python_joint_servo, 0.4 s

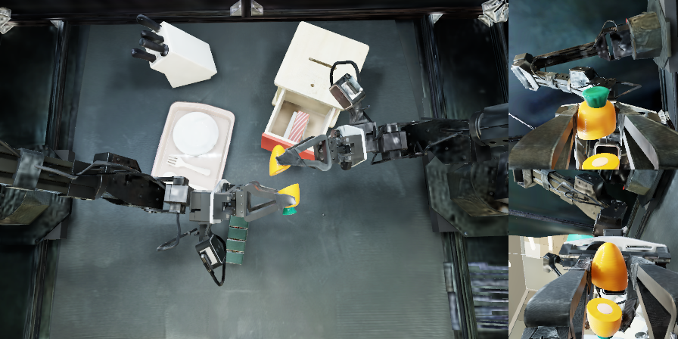R joints -17 0 61 -24 -66 87, 23 -51 206, -11 99 2, 24 5 -97, 27. L joints -5 19 39 0 -61 106, -39 -60 194, -9 -99 6, 26 -8 -96, 29. Camera -98 -3 701, 21 -1 -98, -2 -100 1
right.servo_j([-0.298, -0.005, 1.072, -0.422, -1.155, 1.520])
right.gripper.move(0.027)
left.servo_j([-0.093, 0.324, 0.687, -0.002, -1.071, 1.846])
left.gripper.move(0.029)

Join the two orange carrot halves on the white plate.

right.servo_j([-0.225, -0.022, 1.108, -0.333, -1.156, 1.474])
right.gripper.move(0.016)
left.servo_j([-0.066, 0.308, 0.706, 0.005, -1.071, 1.853])
left.gripper.move(0.018)
